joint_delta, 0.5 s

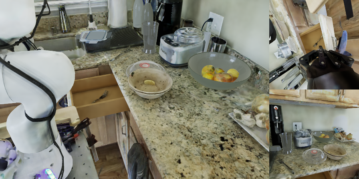R joints 77 37 16 -120 -62 117 77, 109 485 2, 67 -18 -71, -63 36 -69, 0. Camera 90 -454 611, 32 73 -60, 92 -40 0

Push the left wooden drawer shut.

R666732457683412323477499
